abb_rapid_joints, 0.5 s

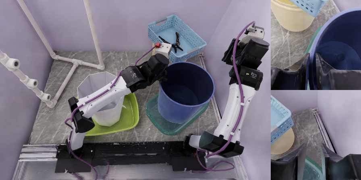R joints -23 75 101 -45 -5 -1, 335 -437 421, 90 -29 -32, -31 -95 -1, 28. L joints -62 114 129 -43 -24 -26, 298 -150 339, 73 -53 -43, -48 -85 22, 13. Camera -170 16 954, 51 -4 -86, -2 -100 3
T_ROB_R: MoveAbsJ [-23.2,74.7,100.8,-45.1,-4.6,-1.4], vmax, fine, tool0;
T_ROB_R: g_MoveTo 27.6;
T_ROB_L: MoveAbsJ [-62.2,114.2,128.7,-43.1,-24.0,-26.1], vmax, fine, tool0;
T_ROB_L: g_MoveTo 12.5;

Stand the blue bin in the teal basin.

T_ROB_R: g_MoveTo 28.3;
T_ROB_L: MoveAbsJ [-62.9,110.2,111.9,-30.0,-24.7,-24.0], vmax, fine, tool0;
T_ROB_L: g_MoveTo 0.0;
